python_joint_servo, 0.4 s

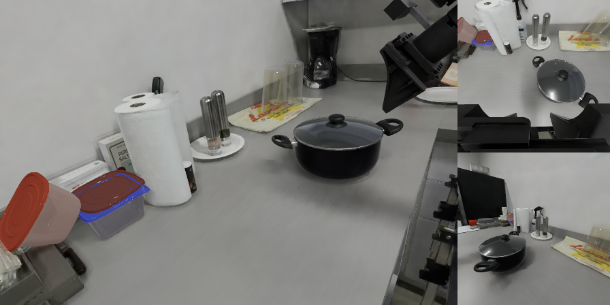R joints -1 73 71 -42 0 0, 336 -5 254, 72 0 -69, -1 -100 -1, 74. Camera 238 593 442, 62 -65 -44, -76 -64 -14
arm.servo_j([-0.017, 1.275, 1.238, -0.725, -0.006, -0.001])
arm.gripper.move(0.074)

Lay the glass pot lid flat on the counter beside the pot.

arm.servo_j([-0.096, 1.347, 1.272, -0.691, -0.031, -0.026])
